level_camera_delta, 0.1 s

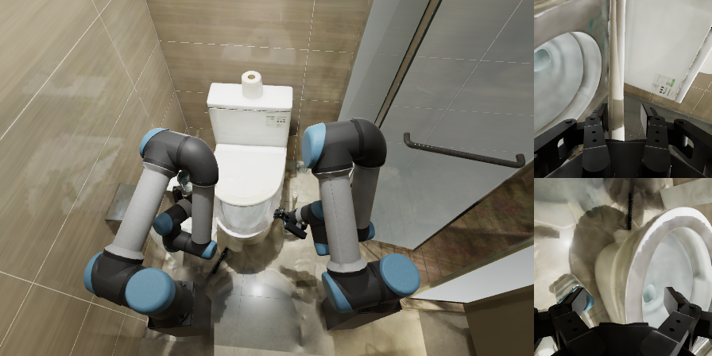R 76 1150 520, -45 86 22, -80 -50 33, 85. L -229 1056 641, 54 33 77, -3 -91 41, 38. Camera 1641, 0 84 55, 100 0 0

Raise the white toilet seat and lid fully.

R507505508498495495500 L500477512493500499501
